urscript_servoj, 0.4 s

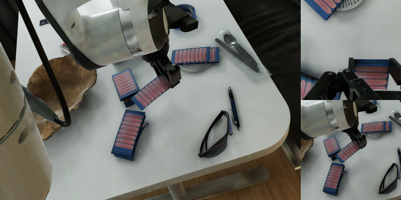R joints -23 18 22 -140 -20 160 -122, 495 6 74, 6 -3 -100, -68 -73 -2, 56. Camera -17 -219 717, 54 31 -78, 18 -95 -25
servoj([-0.4002, 0.3196, 0.3770, -2.4396, -0.3417, 2.7934, -2.1298])
rq_move(93)

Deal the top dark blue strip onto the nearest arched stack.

servoj([-0.3739, 0.2128, 0.4041, -2.6088, -0.4673, 2.9078, -2.2087])
rq_move(126)
